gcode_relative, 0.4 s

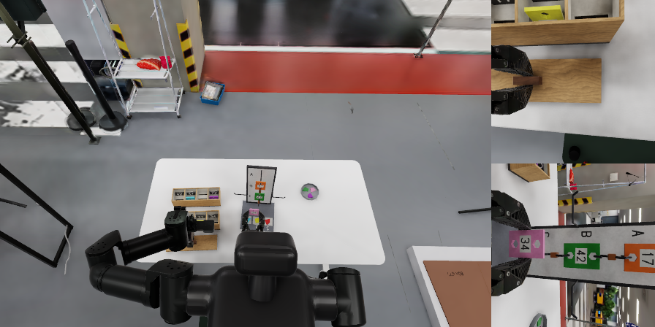R 433 16 108, 98 -5 -17, -5 -100 1, 44. L 304 310 25, 0 0 -100, -100 -8 0, 14. Camera -123 37 1324, 57 2 -82, 4 -100 0

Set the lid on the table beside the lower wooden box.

T1 G91 G1 X-3.3 Y27.4 Z8.2 A0.0 B0.0 C5.3 S0.0
T2 G91 G1 X-0.4 Y-0.1 Z0.2 A0.1 B-0.1 C0.0 S29.7
